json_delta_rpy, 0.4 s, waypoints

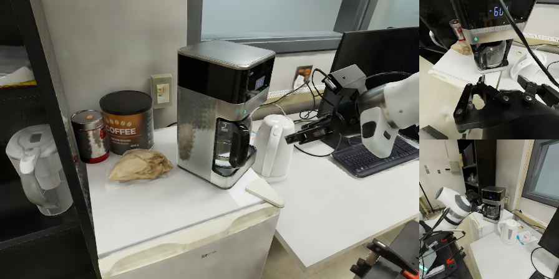R 462 -5 337, 75 13 -65, 15 -99 -3, 88. Camera 159 506 659, 66 -53 -54, -59 -81 7

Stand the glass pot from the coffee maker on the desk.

{"arm": {"position": {"x": 0.2, "y": -2.8, "z": -9.1}, "rotation": {"roll": -1.6, "pitch": 0.5, "yaw": 1.0}}}
